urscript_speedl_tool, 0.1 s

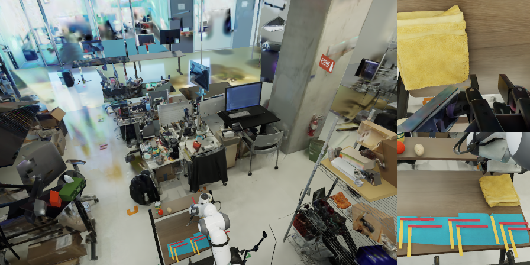R 22 1871 1307, -8 97 21, -94 -1 -35, 31. Camera 2040, 0 57 82, 100 0 0

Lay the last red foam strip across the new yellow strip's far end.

speedl(in_tool([-0.139, 0.019, -0.011, 0.00, -0.15, 0.01]), a=5)
rq_move(165)
